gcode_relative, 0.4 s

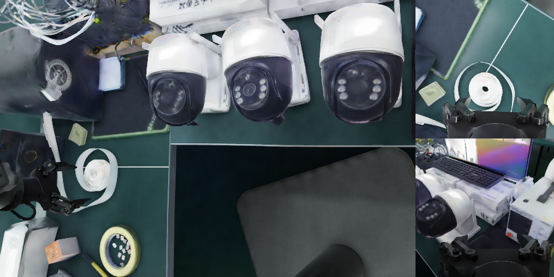R 292 -448 190, 74 31 -60, 38 -92 -1, 89. L 381 372 71, 5 0 -100, -97 -23 -5, 86. Camera 209 -290 693, 22 44 -87, -27 -83 -49

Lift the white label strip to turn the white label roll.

T2 G91 G1 X8.5 Y1.0 Z-3.6 A0.1 B1.2 C2.0 S86.6
